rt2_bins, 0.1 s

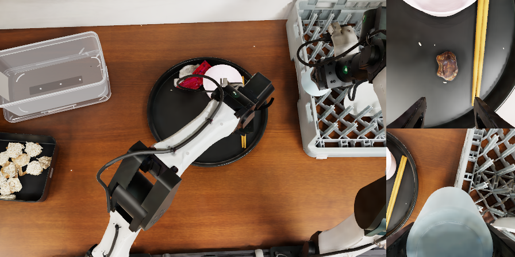R 421 -298 218, 42 8 -90, 18 -98 -1, 64. L 354 -71 88, 27 -5 -96, -4 -100 4, 47. Camera 28 47 893, 37 -2 -93, -5 -100 0

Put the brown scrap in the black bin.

0 128 128 128 128 128 128 96 128 128 128 128 128 128 126
